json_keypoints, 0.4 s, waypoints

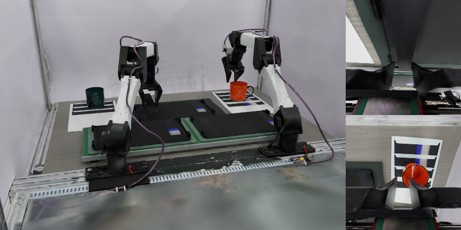R 573 -327 115, 54 1 -84, 1 -100 0, 37. L 434 122 69, 10 2 -99, 3 -100 -1, 49. Camera -914 343 565, 90 -22 -38, -24 -97 0
{"right": {"points": [507.4, -327.6, 215.6, 572.2, -298.3, 114.9, 572.8, -355.1, 114.7]}, "left": {"points": [421.3, 120.3, 188.2, 434.7, 87.5, 68.4, 432.8, 156.7, 69.2]}}

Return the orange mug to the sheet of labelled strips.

{"right": {"points": [487.5, -319.2, 276.1, 549.0, -290.3, 173.1, 549.2, -347.9, 173.1]}, "left": {"points": [440.0, 133.8, 154.9, 445.4, 105.2, 34.9, 444.5, 163.7, 35.2]}}
